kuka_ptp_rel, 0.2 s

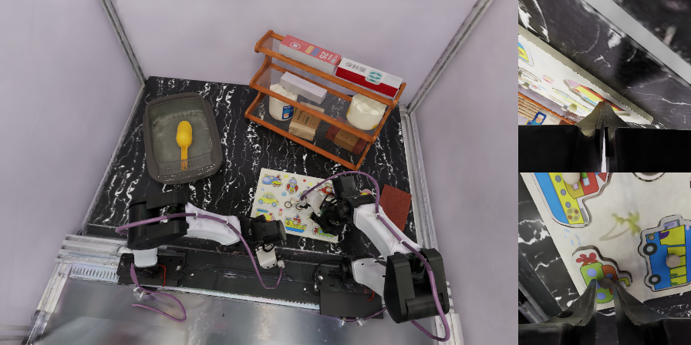R joints 13 65 28 -41 -19 -52, 161 -238 29, 12 36 -92, 92 -39 -3, 12. L joints -77 107 53 -14 -20 80, 174 -29 15, 43 -26 -87, -36 83 -42, 0. Camera -165 -34 975, 48 3 -88, 6 -100 1

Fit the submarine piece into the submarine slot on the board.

R: PTP_REL {A1 0.10, A2 0.14, A3 0.05, A4 0.09, A5 0.10, A6 0.12}
R: GRIP(34.3)
